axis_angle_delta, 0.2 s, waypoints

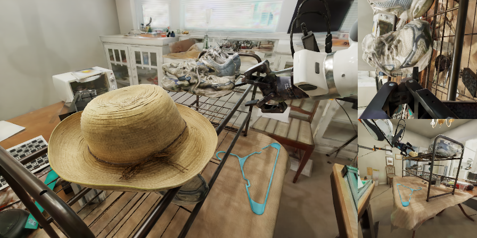R 474 15 346, 82 -31 -48, -52 -9 -85, 60. Camera 390 515 550, 45 -73 -52, -86 -51 -2

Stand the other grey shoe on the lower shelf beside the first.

position: 1.5 -2.0 1.3; rotation: -0.02 0.73 0.68 1.4; gripper: 6.0
